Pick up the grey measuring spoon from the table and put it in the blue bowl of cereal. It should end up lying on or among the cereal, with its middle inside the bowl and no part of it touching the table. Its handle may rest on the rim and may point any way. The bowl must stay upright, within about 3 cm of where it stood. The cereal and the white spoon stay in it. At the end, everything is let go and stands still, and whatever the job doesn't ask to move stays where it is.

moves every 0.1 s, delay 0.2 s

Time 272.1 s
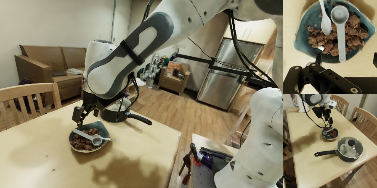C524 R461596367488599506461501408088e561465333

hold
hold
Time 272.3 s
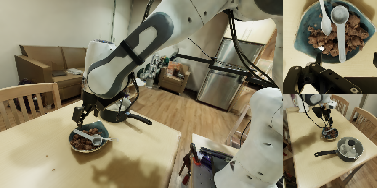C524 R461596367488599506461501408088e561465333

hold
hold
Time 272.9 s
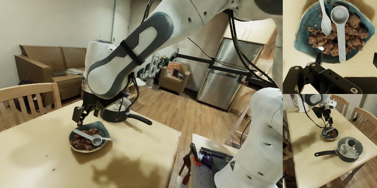C524 R461596367488599506461501408088e561465333

hold
hold
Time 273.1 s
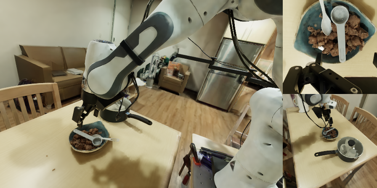C524 R461596367488599506461501408088e561465333

done
